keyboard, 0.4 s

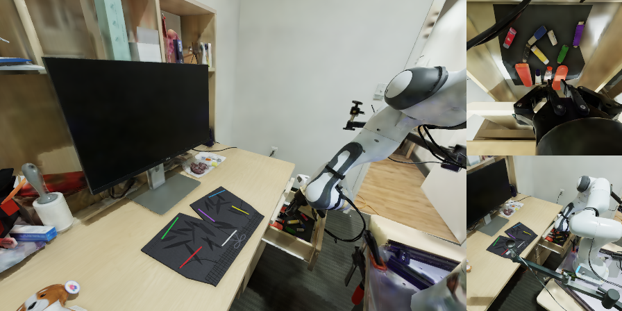R 301 649 686, -34 92 21, -50 1 -87, 29. Camera 526, 3 45 89, 100 -6 0

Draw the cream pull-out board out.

> a45 r44 s83 k1 l2 z19
